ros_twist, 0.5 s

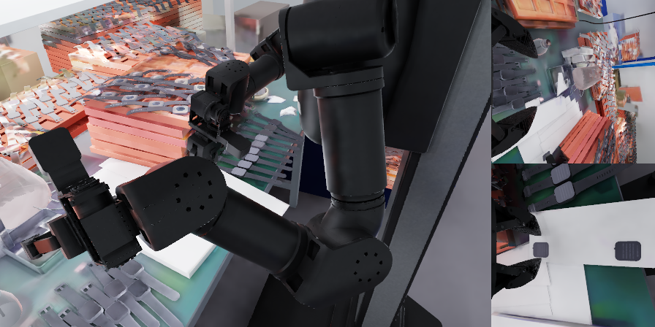R 363 16 30, 20 -5 -98, 26 97 0, 45. L 378 434 237, 74 -34 -58, -42 -91 0, 92. Camera -62 728 683, 30 -75 -59, -93 -37 0

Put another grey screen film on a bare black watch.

right_twist: {linear: {x: 0.005, y: 0.006, z: -0.005}, angular: {x: 0.00, y: 0.00, z: 0.00}}
right_gripper: {position: 0.046}
left_twist: {linear: {x: 0.000, y: 0.000, z: 0.000}, angular: {x: 0.00, y: 0.00, z: 0.00}}
left_gripper: {position: 0.092}
